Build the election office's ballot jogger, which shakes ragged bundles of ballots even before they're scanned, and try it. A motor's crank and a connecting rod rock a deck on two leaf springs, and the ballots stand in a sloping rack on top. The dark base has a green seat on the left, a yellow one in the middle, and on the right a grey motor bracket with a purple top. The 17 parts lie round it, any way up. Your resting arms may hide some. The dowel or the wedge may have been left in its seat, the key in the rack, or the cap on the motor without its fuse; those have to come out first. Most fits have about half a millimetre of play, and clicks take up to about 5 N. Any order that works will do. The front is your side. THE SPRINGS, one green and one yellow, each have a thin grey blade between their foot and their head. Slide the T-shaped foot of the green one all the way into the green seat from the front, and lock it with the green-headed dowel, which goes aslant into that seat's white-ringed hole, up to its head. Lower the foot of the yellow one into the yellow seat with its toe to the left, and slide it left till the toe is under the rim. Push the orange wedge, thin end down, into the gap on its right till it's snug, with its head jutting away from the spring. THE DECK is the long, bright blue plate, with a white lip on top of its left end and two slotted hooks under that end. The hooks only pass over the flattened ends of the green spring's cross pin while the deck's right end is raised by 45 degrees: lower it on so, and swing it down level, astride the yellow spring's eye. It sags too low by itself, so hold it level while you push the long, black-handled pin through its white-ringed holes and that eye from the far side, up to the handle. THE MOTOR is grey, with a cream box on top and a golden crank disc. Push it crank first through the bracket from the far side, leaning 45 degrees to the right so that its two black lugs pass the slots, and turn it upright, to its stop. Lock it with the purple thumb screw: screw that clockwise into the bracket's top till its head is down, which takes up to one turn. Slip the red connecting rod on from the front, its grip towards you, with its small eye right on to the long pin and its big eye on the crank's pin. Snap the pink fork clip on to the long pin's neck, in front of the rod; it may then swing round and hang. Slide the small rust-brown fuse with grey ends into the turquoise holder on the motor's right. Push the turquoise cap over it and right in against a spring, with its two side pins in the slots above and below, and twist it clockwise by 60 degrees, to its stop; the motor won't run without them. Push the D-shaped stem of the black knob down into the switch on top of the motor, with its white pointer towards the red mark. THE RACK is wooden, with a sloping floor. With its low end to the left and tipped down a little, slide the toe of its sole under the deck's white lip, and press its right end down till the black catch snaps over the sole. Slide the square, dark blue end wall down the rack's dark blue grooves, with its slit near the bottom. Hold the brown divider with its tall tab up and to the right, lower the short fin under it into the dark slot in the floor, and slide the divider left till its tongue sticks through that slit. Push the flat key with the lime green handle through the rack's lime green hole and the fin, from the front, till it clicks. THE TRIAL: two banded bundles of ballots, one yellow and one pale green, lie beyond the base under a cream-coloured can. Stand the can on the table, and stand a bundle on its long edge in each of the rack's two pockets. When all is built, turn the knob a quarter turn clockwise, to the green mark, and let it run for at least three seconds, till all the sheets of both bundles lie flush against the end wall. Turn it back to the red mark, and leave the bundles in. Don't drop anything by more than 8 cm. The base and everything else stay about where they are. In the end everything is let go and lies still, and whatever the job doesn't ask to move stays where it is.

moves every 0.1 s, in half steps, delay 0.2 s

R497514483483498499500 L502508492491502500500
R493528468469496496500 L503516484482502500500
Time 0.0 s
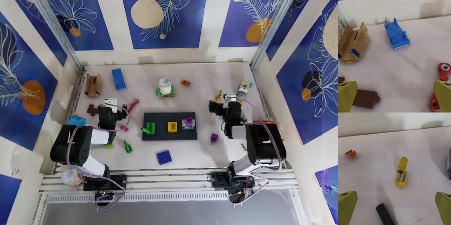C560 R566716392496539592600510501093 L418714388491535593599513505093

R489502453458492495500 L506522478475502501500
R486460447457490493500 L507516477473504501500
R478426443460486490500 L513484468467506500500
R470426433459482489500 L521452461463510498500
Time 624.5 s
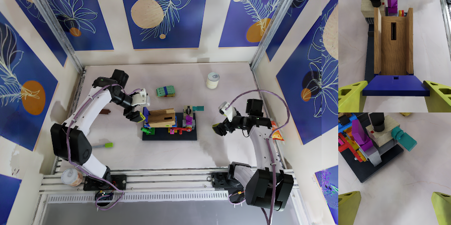C560 R554703354446570547566500575084 L468688358561579497499496400065

L497504505
L497502505
L500500504
hold
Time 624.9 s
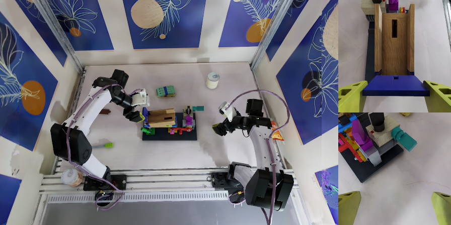C560 R554703354446570547566500575084 L467689359559581497500497400065

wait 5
L500500504
L500502504
L502504505
L502506505
L502508505
L502510505
L503512504
L503514504
L503516504
L502518501
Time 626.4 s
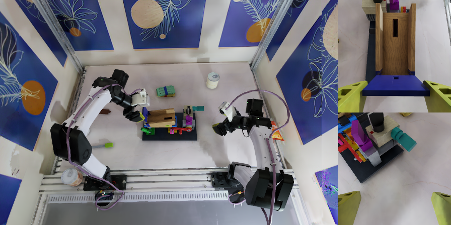C560 R554703354446570548566500575084 L467689359559581498500497400065

L502518501
L503516499
L504516502
L504516502
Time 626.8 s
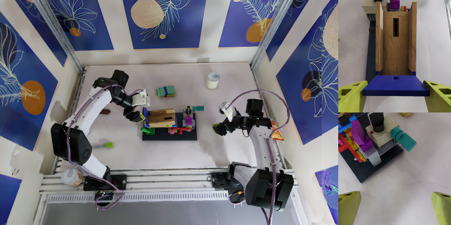C560 R554703354446570548566500575084 L467690359559581498500497400065

L504518502
L504520500
L504520500
L503520499
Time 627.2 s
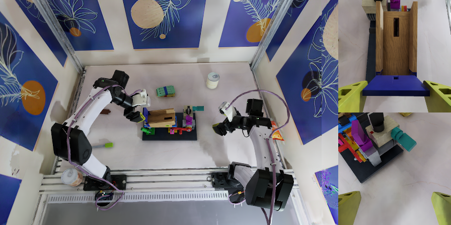C560 R554703354446570548566500575084 L467690359559581498500498400065

L503518499
L503516499
L503512499
L502510501
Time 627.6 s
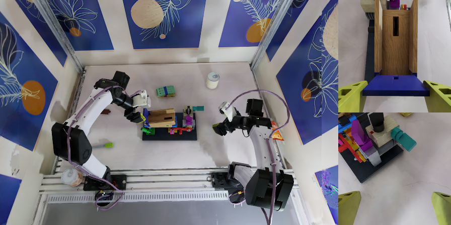C560 R554703354446570548566500575084 L468692359559581498500497400065

L500510500
L500510500
L501510498
L500506500
hold
